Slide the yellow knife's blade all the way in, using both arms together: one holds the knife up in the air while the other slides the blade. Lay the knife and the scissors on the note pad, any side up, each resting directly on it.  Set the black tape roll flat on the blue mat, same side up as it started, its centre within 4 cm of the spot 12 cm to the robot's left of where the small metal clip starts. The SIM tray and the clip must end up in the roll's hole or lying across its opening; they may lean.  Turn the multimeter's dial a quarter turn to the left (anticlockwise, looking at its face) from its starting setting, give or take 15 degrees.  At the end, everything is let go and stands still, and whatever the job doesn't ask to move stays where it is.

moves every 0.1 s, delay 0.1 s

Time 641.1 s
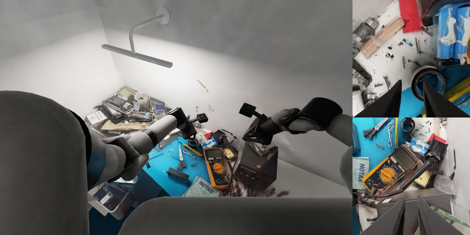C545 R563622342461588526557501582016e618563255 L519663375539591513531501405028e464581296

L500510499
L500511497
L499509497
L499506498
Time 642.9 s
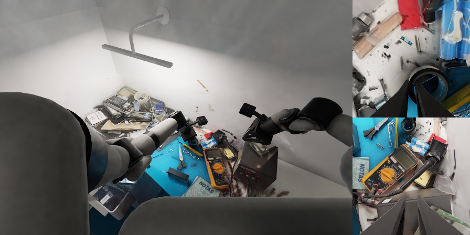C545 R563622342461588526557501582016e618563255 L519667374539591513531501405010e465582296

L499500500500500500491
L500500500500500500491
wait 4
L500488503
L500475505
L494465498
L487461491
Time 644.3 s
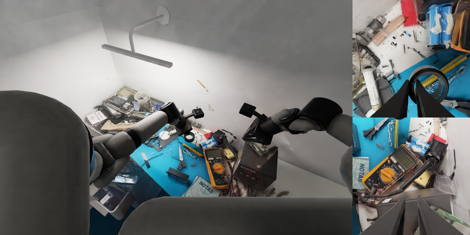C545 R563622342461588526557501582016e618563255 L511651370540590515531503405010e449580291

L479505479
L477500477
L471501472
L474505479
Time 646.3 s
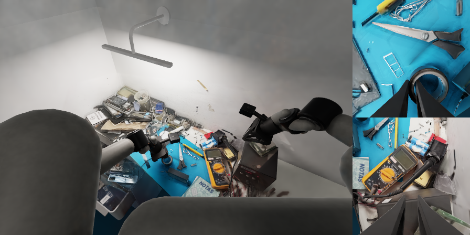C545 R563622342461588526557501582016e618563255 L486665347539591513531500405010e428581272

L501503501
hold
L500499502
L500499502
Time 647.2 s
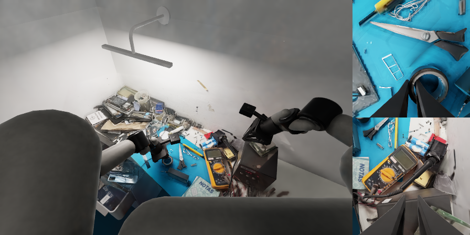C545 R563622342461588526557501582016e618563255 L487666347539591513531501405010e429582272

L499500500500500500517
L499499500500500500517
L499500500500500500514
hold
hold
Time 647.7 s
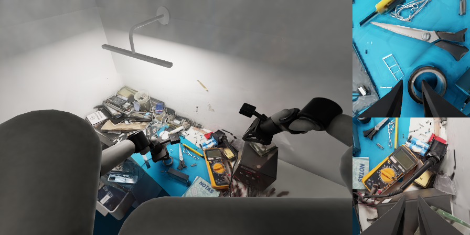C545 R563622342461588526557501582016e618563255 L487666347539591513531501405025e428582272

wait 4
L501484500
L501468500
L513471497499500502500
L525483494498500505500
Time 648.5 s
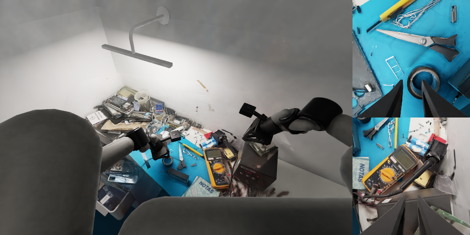C545 R563622342461588526557501582016e618563255 L487659348539591514531502405025e427580272

L535491489497501504500
L541494490498502503500
L535496495500501505500
L538497494499501505500
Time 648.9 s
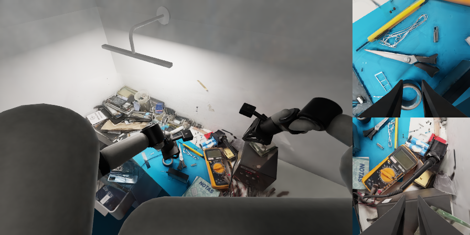C545 R563622342461588526557501582016e618563255 L499656344533594511531500405025e432581277

L527499493499501503500
L524500496499500504500
L521503496499500505500
L527502493499501504500
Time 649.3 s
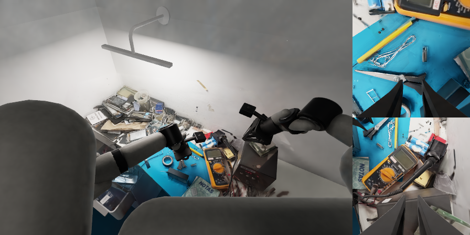C545 R563622342461588526557501582016e618563255 L510657341528595509531500405025e440584281

L524500495500501503500
L515500497500500503500
L508505498
L503508499
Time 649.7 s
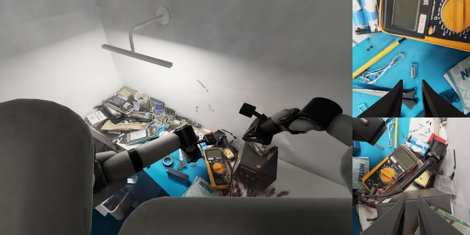C545 R563622342461588526557501582016e618563255 L518658340526596508530500405025e447586284

L499510499
L501509498
L503508497
L503508497
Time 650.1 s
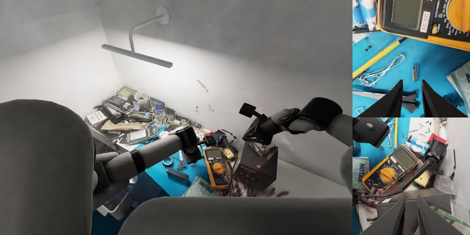C545 R563622342461588526557501582016e618563255 L518661340525597508530500405025e448586284

L503508498
L502505498
L501502498
hold
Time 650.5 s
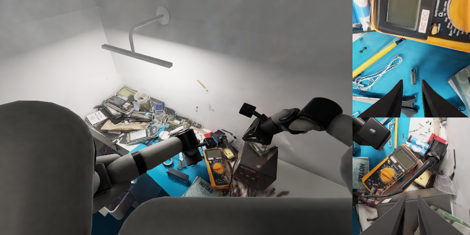C545 R563622342461588526557501582016e618563255 L518663339525597508530500405025e449587283

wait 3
L502506498500502501500
L504510497500503501500
L504509497
L503506499
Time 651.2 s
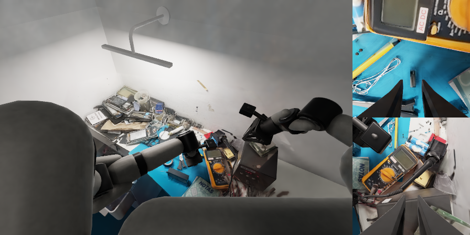C545 R563622342461588526557501582016e618563255 L519665339524597508528501404025e450588284

L501507499
L500508498
L500507499
L501507500
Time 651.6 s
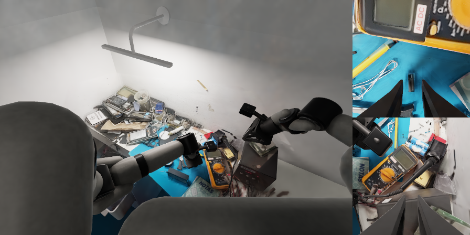C545 R563622342461588526557501582016e618563255 L519668339524597507528500404025e451588283

L501506500
L500505500
L500503501
L500501502
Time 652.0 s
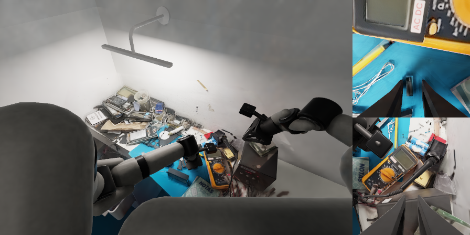C545 R563622342461588526557501582016e618563255 L519670338524597507527500404025e451589283

L500501502
hold
L500501502
L500501502
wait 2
L500501501500500500495
L500501502500500500495
L500501502500500500492
L499501501500500500492
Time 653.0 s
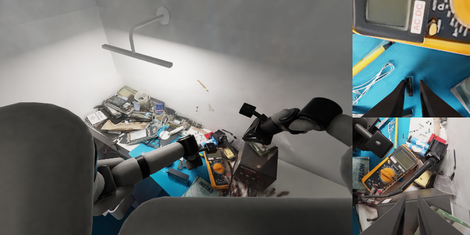C545 R563622342461588526557501582016e618563255 L520670338524597507527500404020e451589283

L499500501500500500492
L498500501500500500494
L498500501500500500495
L499500501500500500495
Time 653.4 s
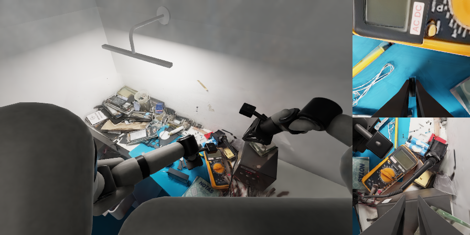C545 R563622342461588526557501582016e618563255 L520670338524597507527500404008e451589283

L499499501500500500495
L499499501500500500495
L499500501500500500495
L499500500500500500506
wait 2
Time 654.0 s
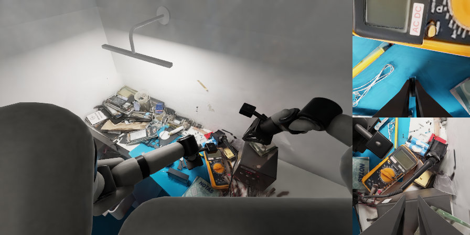C545 R563622342461588526557501582016e618563255 L520670338525597507527500404007e451589283

hold
hold
L500488500
L500475500
L491466502500497501500
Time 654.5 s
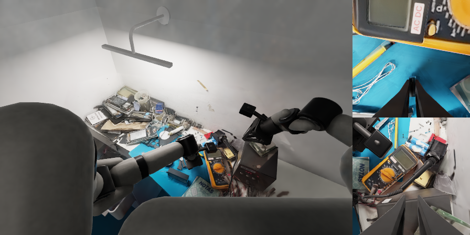C545 R563622342461588526557501582016e618563255 L519667339524597508527501404008e450588283

L483466501500495500500
L469481500499493501500
L460494503499491501500
L464500501499491501500
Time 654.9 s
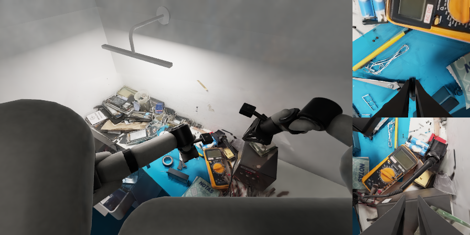C545 R563622342461588526557501582016e618563255 L512656341524596511534502406008e443585282

L467502498499491501500
L468501497498492500500
L468500499499492500500
L480502498499495500500
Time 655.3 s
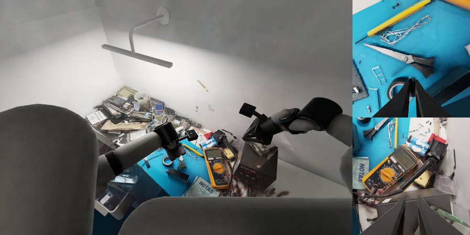C545 R563622342461588526557501582016e618563255 L498655342522597513545502411008e436584277

L488505496499496500500
L489506497499496499500
L486505499499496500500
L487505498499497500500
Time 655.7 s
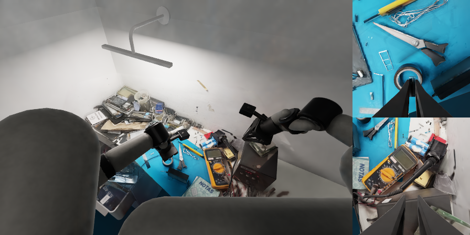C545 R563622342461588526557501582016e618563255 L490657343521597514550502414008e433585274

L493504498499498499500
L497505499
L501507498
L503509498
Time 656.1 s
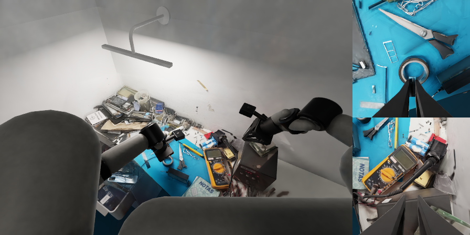C545 R563622342461588526557501582016e618563255 L487658343520597514552501415008e432585273

L502510498
L503509499
L504505500
L503503500
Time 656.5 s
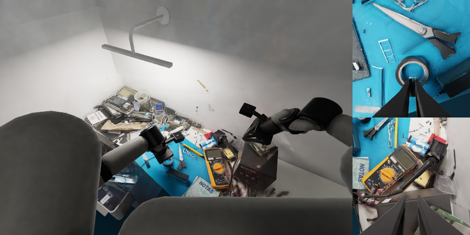C545 R563622342461588526557501582016e618563255 L487661342521597513552500415008e432585272

L503501500
L503501500
L502500500
L502500500
L502500500
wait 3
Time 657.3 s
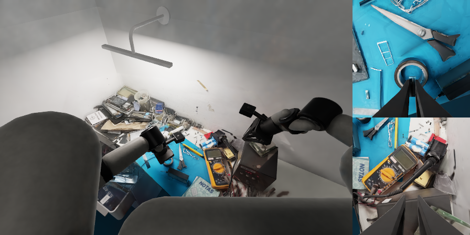C545 R563622342461588526557501582016e618563255 L487661342521597513552500415008e433586272

hold
L502503501
L503505503
L503504502
L502503501
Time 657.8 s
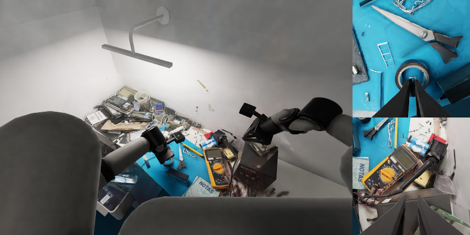C545 R563622342461588526557501582016e618563255 L488662343521597513553500415008e433586273

L502503501
L501504501
L501504500
L501505499
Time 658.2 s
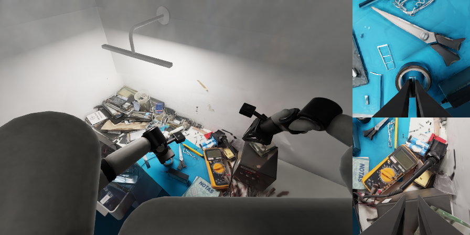C545 R563622342461588526557501582016e618563255 L488664343521597513553500415008e434587273

L501505499
L501504498
L501502499
hold
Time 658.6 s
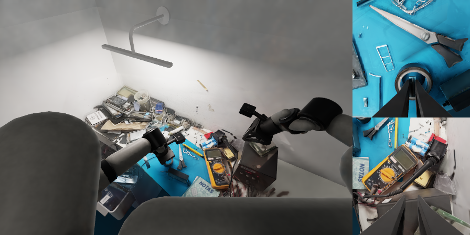C545 R563622342461588526557501582016e618563255 L488665343521597513553500415008e435587273

hold
L500501499500500500514
L500500499500500500510
L501500499500500500506
hold
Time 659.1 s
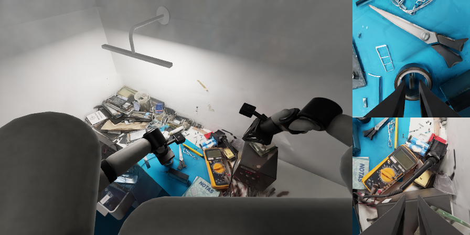C545 R563622342461588526557501582016e618563255 L488665343521597514553500415018e435587273

hold
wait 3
L500488499
L500474500
L500474509498494502500
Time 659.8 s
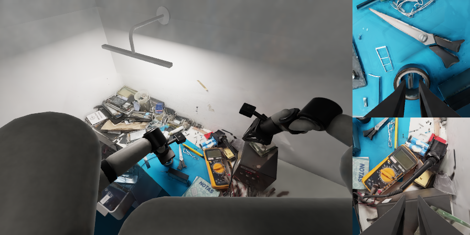C545 R563622342461588526557501582016e618563255 L489663343521597514553501415017e435587273

L498481519496489505500
L504490526496486505500
L506493530497485504500
L503496521498490502500
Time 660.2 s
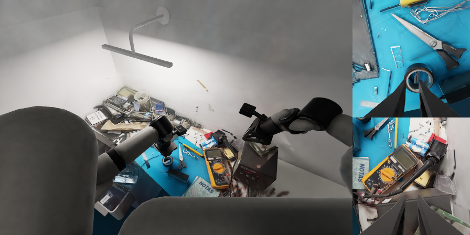C545 R563622342461588526557501582016e618563255 L489658348513599511564500423017e440587279

L502500516499493502500
L499505514498493503500
L499506514498492503500
L501500512500495501500
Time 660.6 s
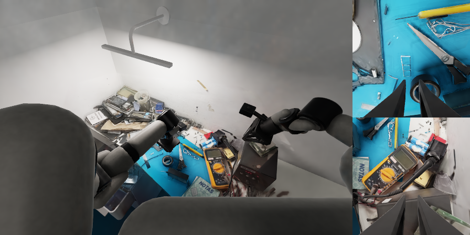C545 R563622342461588526557501582016e618563255 L490660353509599508572499431017e448588284

L499500508
L496503504
L496506504e500496504
L498505505e500495505
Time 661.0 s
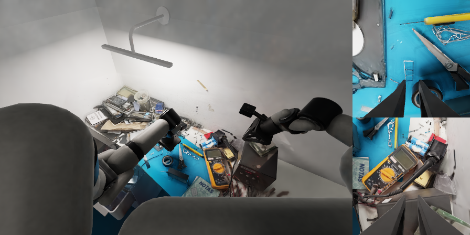C545 R563622342461588526557501582016e618563255 L490662355507599509574501433017e451589285

L499505503
L499503504
L501502502
L501500502
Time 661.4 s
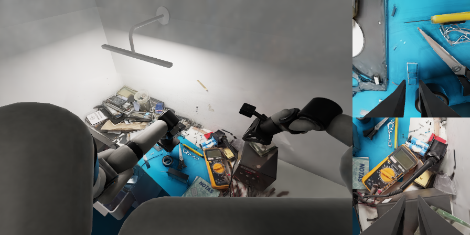C545 R563622342461588526557501582016e618563255 L489664355507599509575501433017e452588286

L501499502
L500499502
L500499502
hold
L501504502500499500512
L501508502500499500512
L502507502500499500508
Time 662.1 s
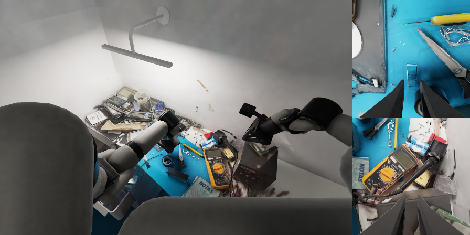C545 R563622342461588526557501582016e618563255 L490666355507599509575501433024e452588286

L500506502
L499506502
L498505501
L498505501
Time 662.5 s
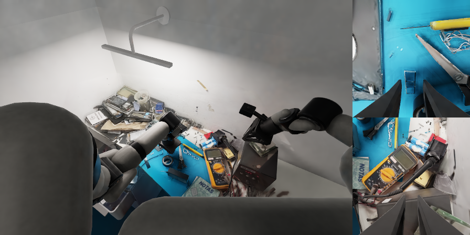C545 R563622342461588526557501582016e618563255 L490668356507599509575500434029e454589287

L498506501
L498506500
L498505500e499497502
L498503500e498497502
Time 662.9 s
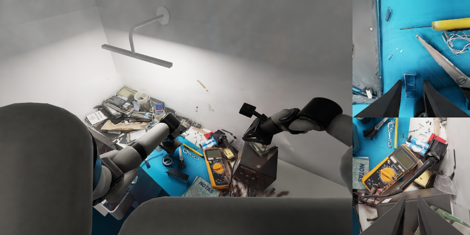C545 R563622342461588526557501582016e618563255 L490670356507599509575501434029e455589287

L498502499
L499501499
L499501499
L499501499
L499501499
L499501499
L499501499
L499501499
L499501499
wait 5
L499501499500500500495
L499501499500500500495
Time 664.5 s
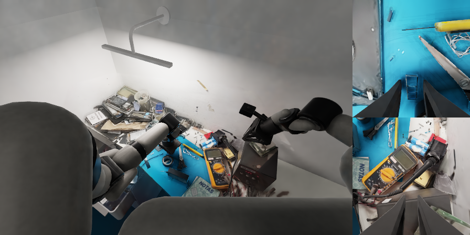C545 R563622342461588526557501582016e618563255 L490670357507599509575501434028e455588287

L498500501500500500495
L499500501500500500495
L498500501500500501495
L498500501501500501495
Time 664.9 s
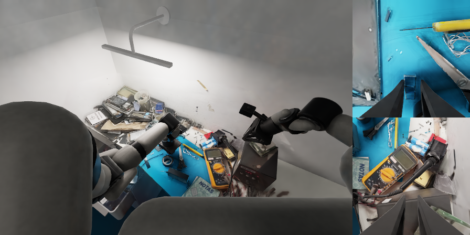C545 R563622342461588526557501582016e618563255 L491670356508599509575500434021e454588287

L499500500501500500495
L499500501501500500495
L498500501500500501495
L498500501500500501495
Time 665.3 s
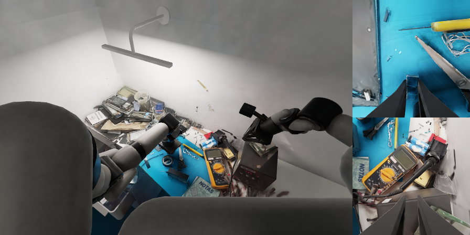C545 R563622342461588526557501582016e618563255 L491670356508599509575500434015e454588287

L498500501500500501495
L498500501501500501495
L498500501501499501509
L498500501
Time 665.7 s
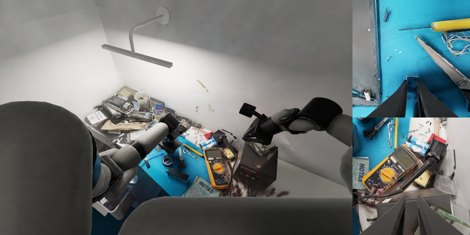C545 R563622342461588526557501582016e618563255 L491670356508599508575500433014e454588287

L498500501
hold
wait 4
L498486501
L498473501
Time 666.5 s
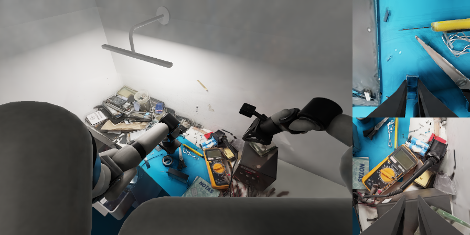C545 R563622342461588526557501582016e618563255 L491670356508599509575500434014e453588287

L498464492500503500500
L500461483501507499500
L497477478500508500500
L494495479500507501500
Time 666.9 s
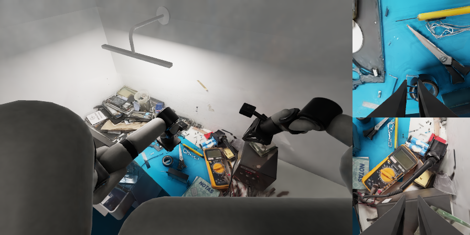C545 R563622342461588526557501582016e618563255 L490658352508599510571501429014e446586285

L496503481499505500500
L501501484499504499500
L503500488500504499500e490493498
L505502493500503498500e494494501
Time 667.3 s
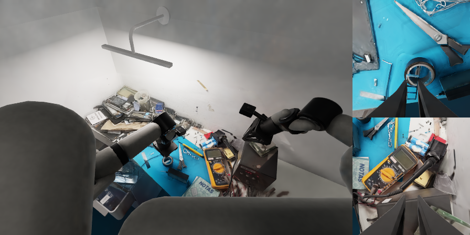C545 R563622342461588526557501582016e618563255 L487659344507599508566501425014e441584282

L501503501
L500502507
L501503505
L503503504
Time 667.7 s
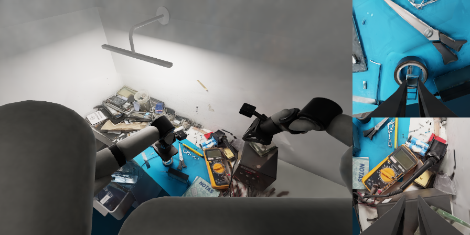C545 R563622342461588526557501582016e618563255 L487661342508599506564500423014e439583282

L503502503
L505499503
L505498503e501497503
L505498502e501497503
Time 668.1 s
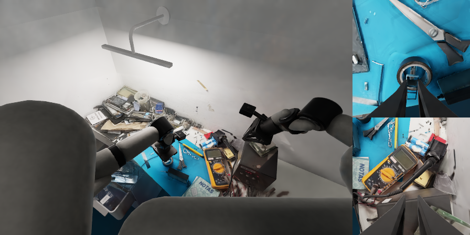C545 R563622342461588526557501582016e618563255 L487663343508599507565500424014e439583282

L504497502
L504495505
L503496503
L503497503
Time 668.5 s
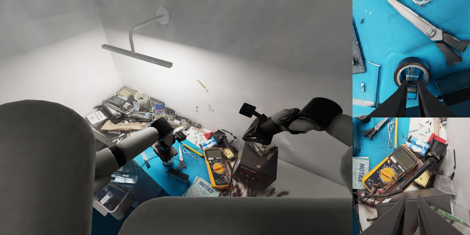C545 R563622342461588526557501582016e618563255 L487663342508599506564500424014e439583282

L502498502
hold
hold
hold
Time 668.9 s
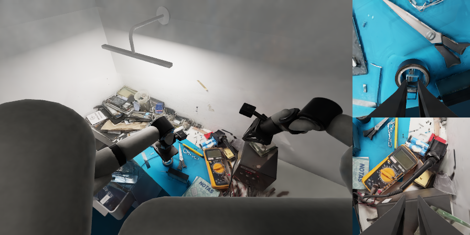C545 R563622342461588526557501582016e618563255 L488662343508599507564500423014e440583282

L500503500
L500505500
L501506500
L500506499
L500505498
L500505498
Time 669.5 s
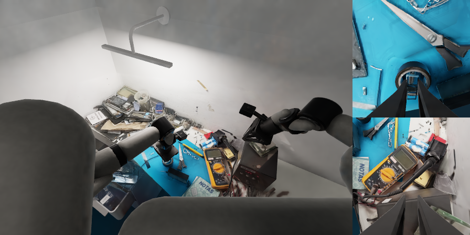C545 R563622342461588526557501582016e618563255 L488663343509599507564500423014e440583283

L500504499
L499503499e499497502
L499503499e499497502
L500502497
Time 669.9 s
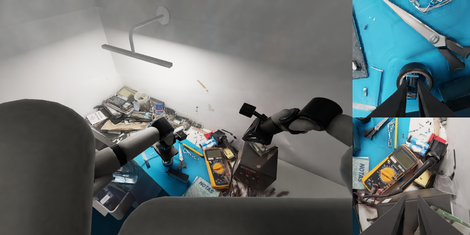C545 R563622342461588526557501582016e618563255 L488664344508599508565501424014e440583283

L500502498
L500502498
L500501498
L499501498
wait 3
L500500500500500500516
L500500500500500500516
